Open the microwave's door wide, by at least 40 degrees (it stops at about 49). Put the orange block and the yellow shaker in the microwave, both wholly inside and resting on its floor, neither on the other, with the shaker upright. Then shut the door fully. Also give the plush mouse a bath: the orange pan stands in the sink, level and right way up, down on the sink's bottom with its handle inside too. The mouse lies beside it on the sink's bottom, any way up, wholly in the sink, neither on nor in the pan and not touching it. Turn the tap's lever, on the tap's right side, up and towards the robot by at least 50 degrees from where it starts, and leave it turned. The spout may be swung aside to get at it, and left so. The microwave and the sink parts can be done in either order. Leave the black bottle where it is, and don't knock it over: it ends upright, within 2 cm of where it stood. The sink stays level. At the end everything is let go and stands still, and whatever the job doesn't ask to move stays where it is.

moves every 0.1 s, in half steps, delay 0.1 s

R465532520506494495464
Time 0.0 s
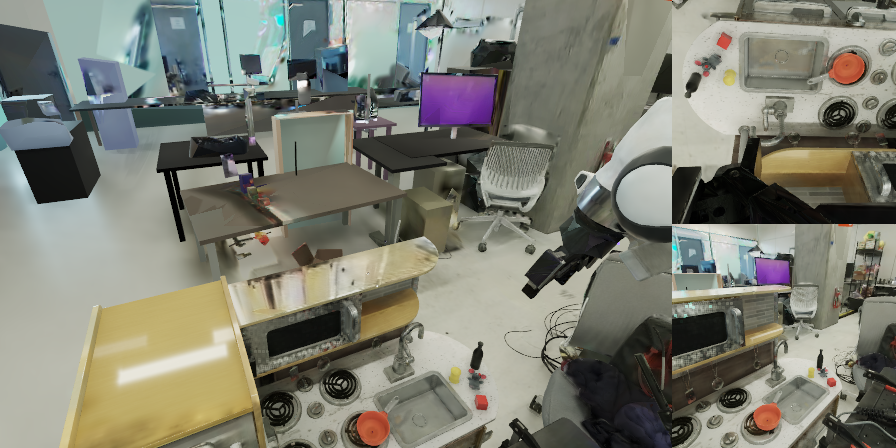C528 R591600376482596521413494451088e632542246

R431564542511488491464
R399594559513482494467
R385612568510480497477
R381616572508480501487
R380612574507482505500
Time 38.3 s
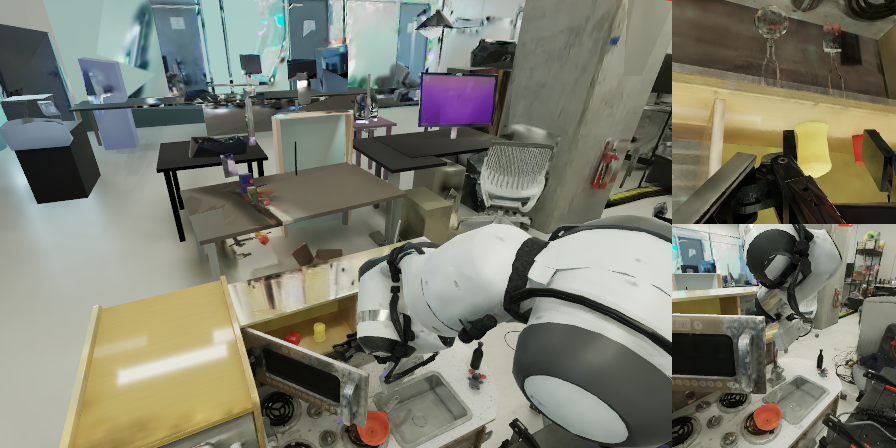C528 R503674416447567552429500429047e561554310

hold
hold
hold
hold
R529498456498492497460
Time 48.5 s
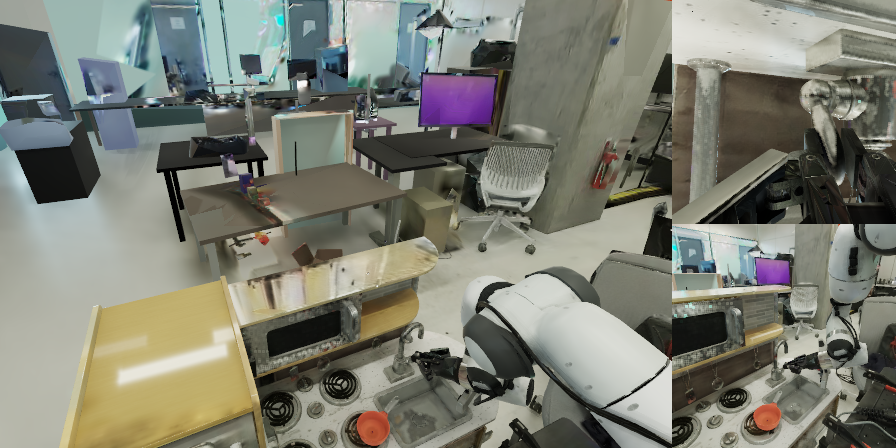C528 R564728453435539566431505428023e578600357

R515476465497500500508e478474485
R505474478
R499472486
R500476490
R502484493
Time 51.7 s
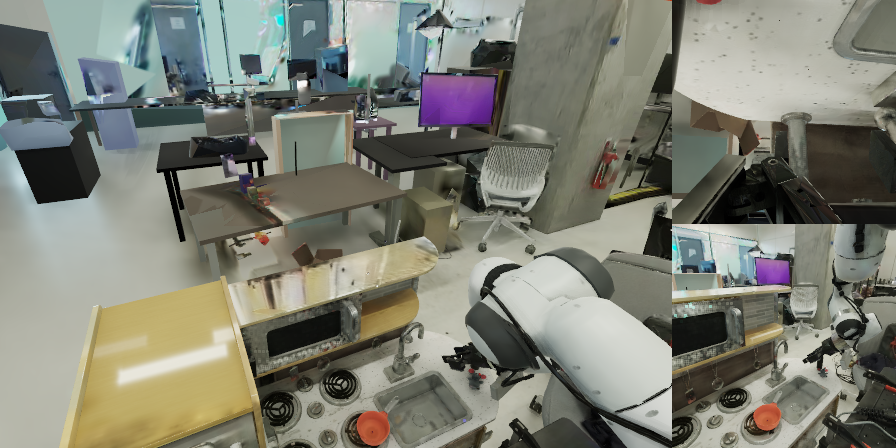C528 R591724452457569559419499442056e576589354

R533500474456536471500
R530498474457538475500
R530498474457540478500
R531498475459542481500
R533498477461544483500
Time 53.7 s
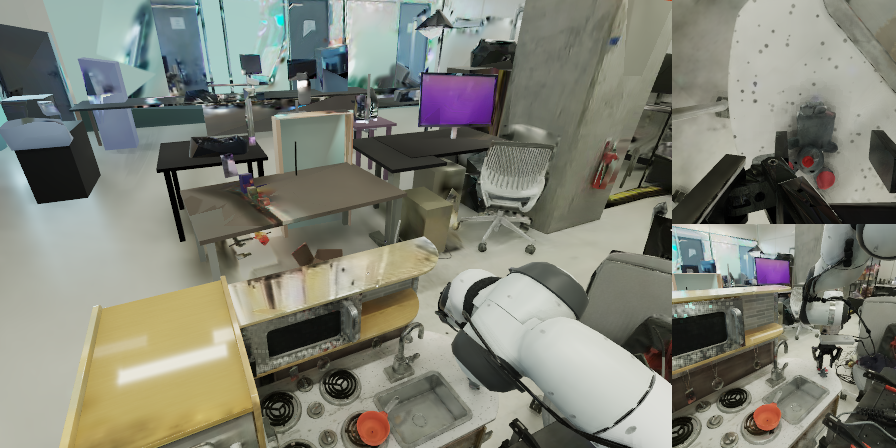C528 R609732438498600497405499532056e570598353

R503496498
hold
hold
hold
hold
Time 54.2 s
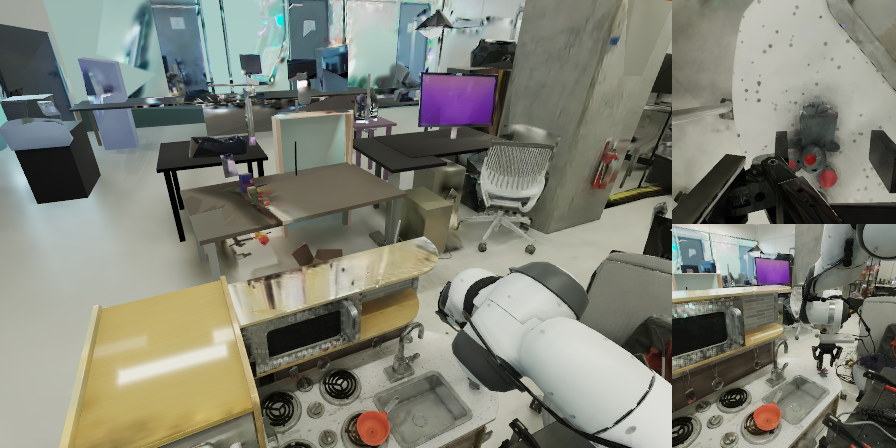C528 R610731438499600495405500532056e570598353

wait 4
R500526500
R500552500
R498570501498500501500
R495582504
R495574509
R496562514504500505500
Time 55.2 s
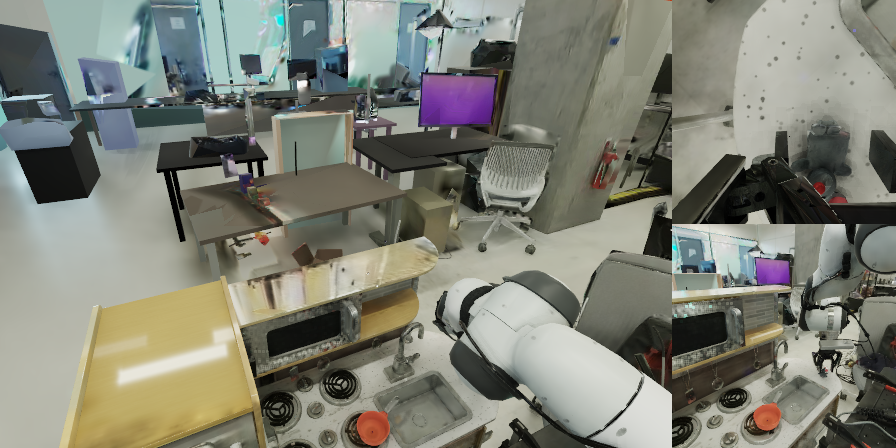C528 R610739436501600493405503531056e570603353

R496540518507500505500
R496522521507502505500
R493510521508502507500
R493506521508502507500
R494506518507502505460
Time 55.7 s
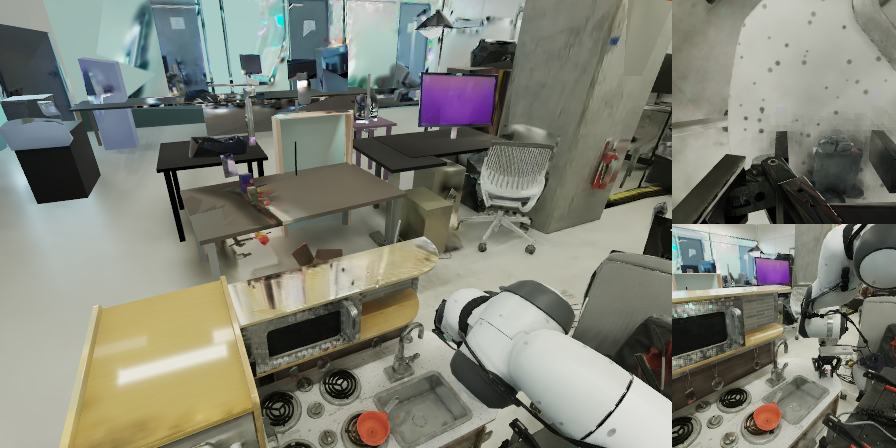C528 R610745436501600492405503531056e571608354

R494506515507502505460
R494506512505500503460
R496504508505500503460
R487480500502494503467
R478456492501488502470
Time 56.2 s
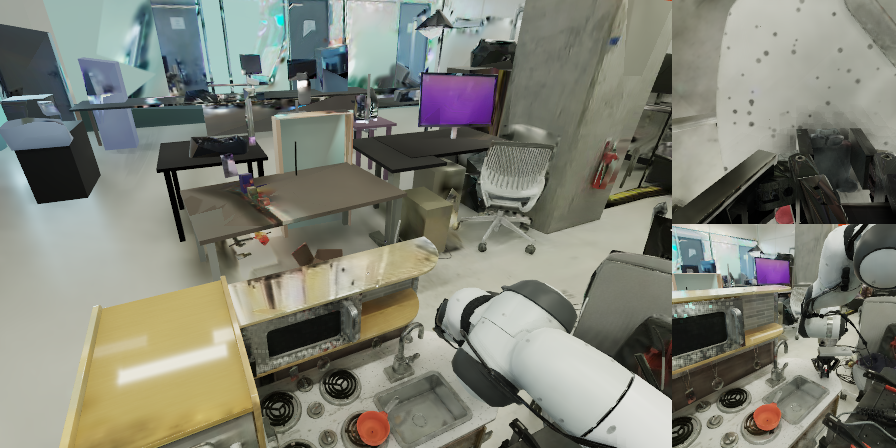C528 R610745438499600494405501532030e572608355

R456448484501476502470
R438444473500464500470
R422452462499452498490
R416462455500444497490
R421474445499438496490e454448458
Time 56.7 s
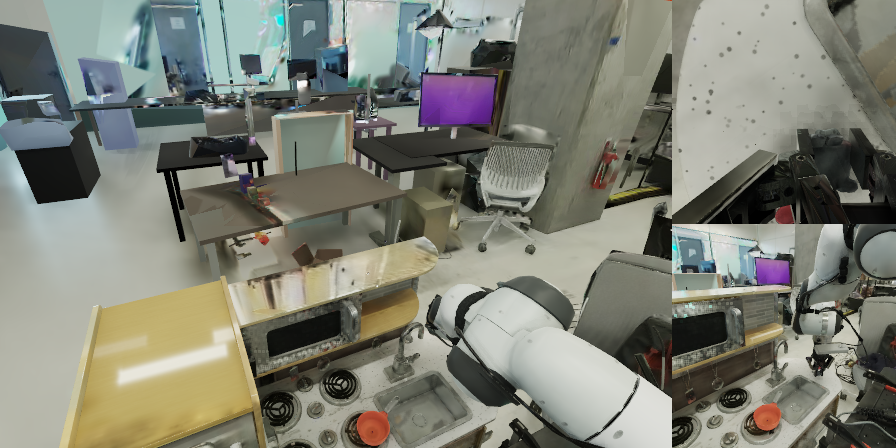C528 R599741438497600496401498515029e568604352

R427482440499436496490e459450461
R438490434498436497490
R445494434498436497490
R457496442498436497490
R463496453496436498490
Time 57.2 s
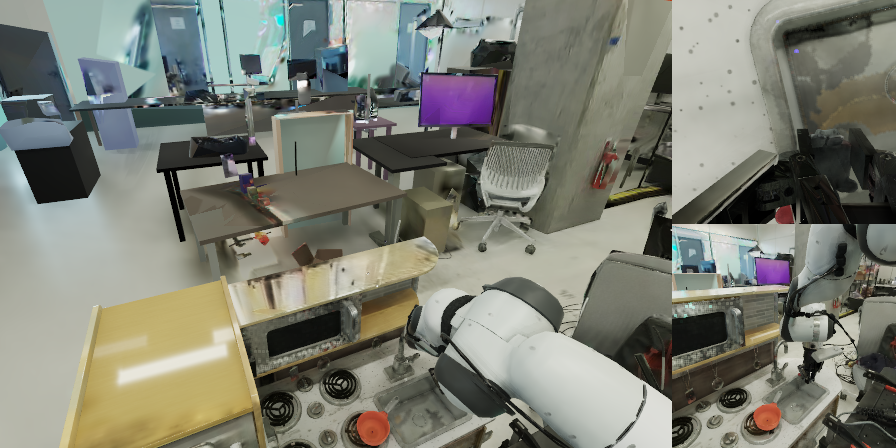C528 R584742431500600497403499476029e561601346

R470498468495436497490
R474498480495438497490
R481512489496446498490
R485526494496454498490
R492554496498468497490
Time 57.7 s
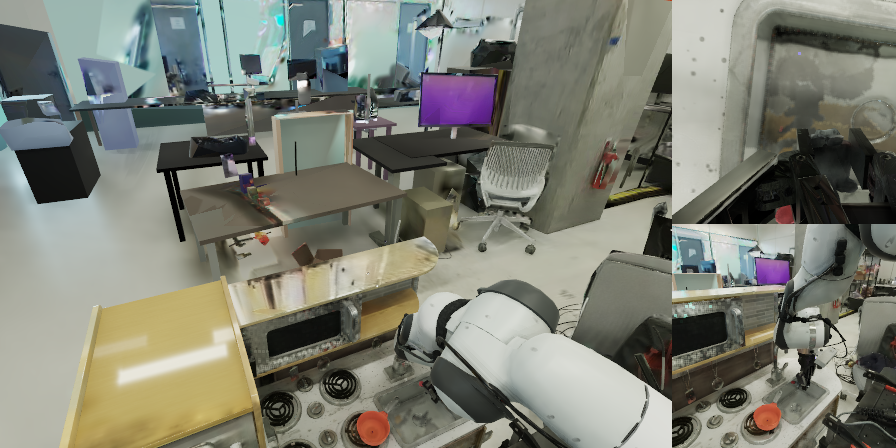C528 R578744427502600496418499443029e559601345

R502578499498478497490
R510588500499486496490
R514590502499490496490
R514574504499492496490
R508556507499494496490
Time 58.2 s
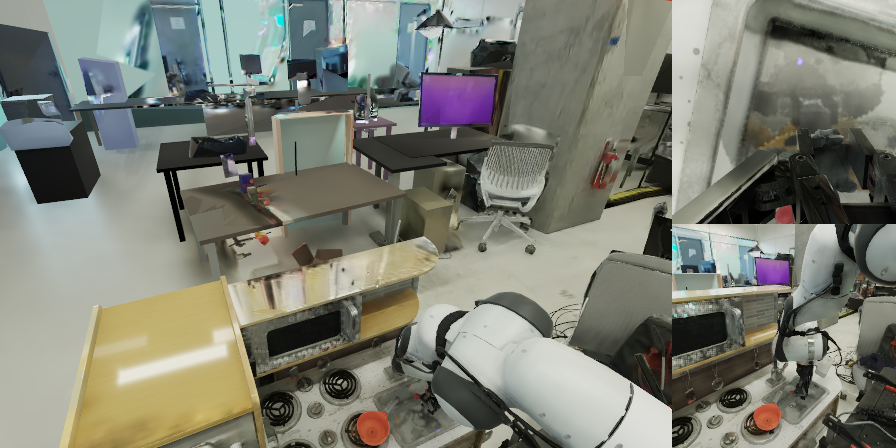C528 R576756426502600495423498436029e561609347

R505532509500494497490
R501516507
R501506504
R502502503
R504502502
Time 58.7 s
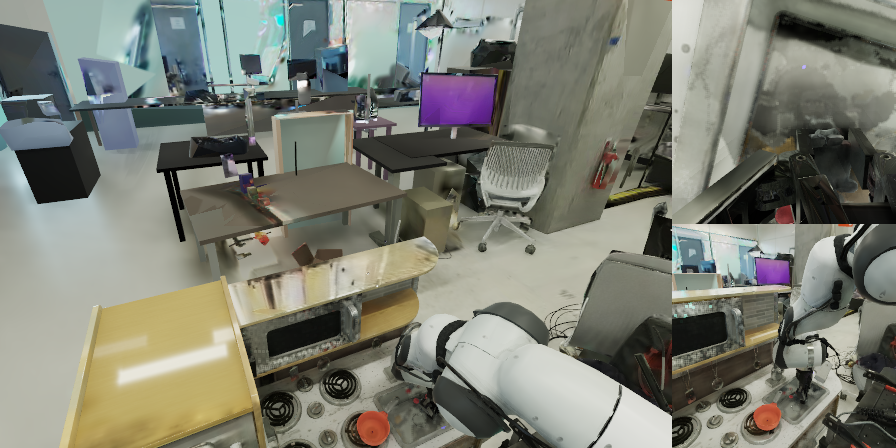C528 R577762427502600496425499434029e562615348

R506504498
R506504498
R506504498
R504502499
hold
hold
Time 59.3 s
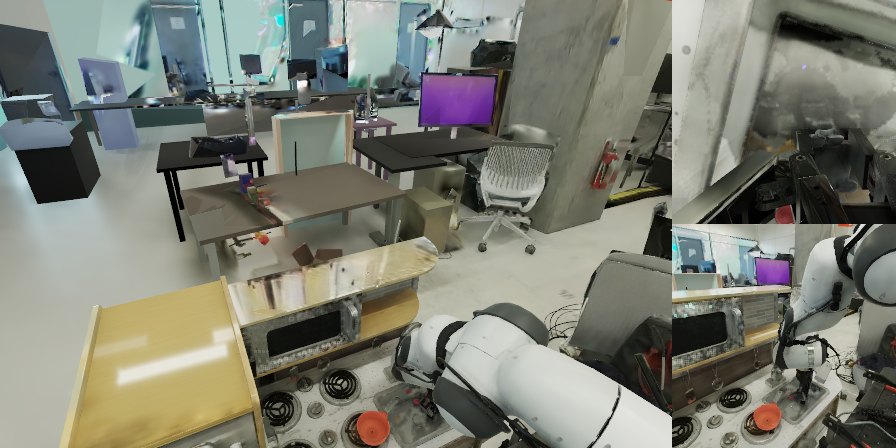C528 R577762427503600496425499434029e562615348

hold
hold
R501498502502500499514
R500496500502500499514
R502466499500502500514
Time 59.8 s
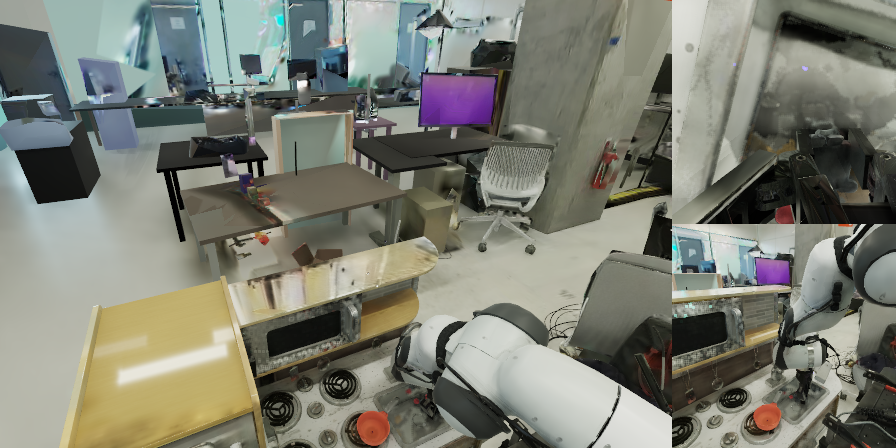C528 R577762427503600496425499434032e562615348

R500436497500502500507
R497420490502512503500
R494412477506522508500
R489422460511538514500
R486436450515550516500
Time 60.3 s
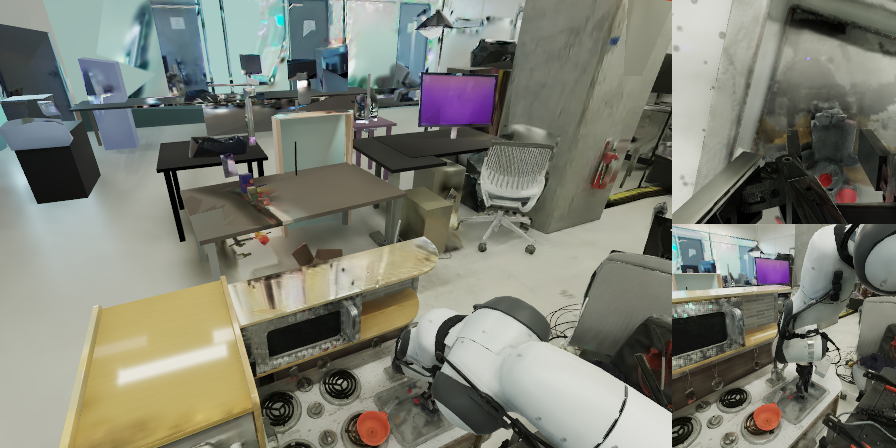C528 R578755429503600500423502437042e561610347

R486452440519556518500
R483460437521560517500
R483462437522562515500
R482460438521560514500
R477452439517560509500
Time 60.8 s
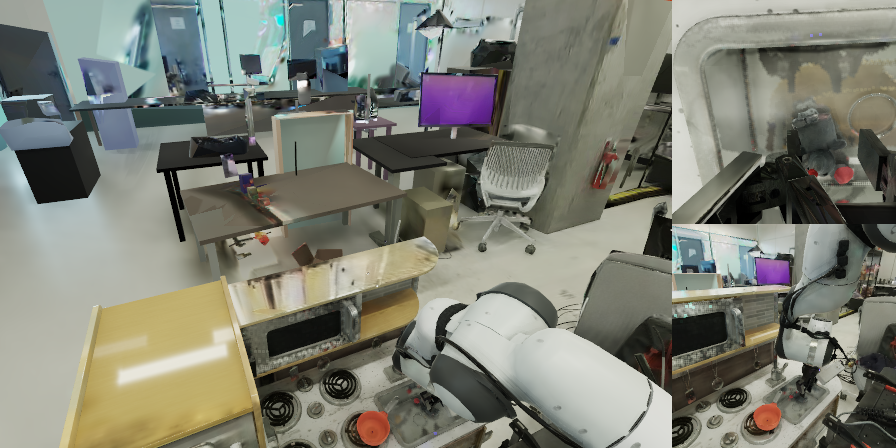C528 R576750424497599515406502467042e558600344

R474448439513560507500
R466440438505562506500
R459436435499564506500
R452432433492566506500
R445428431487568506500
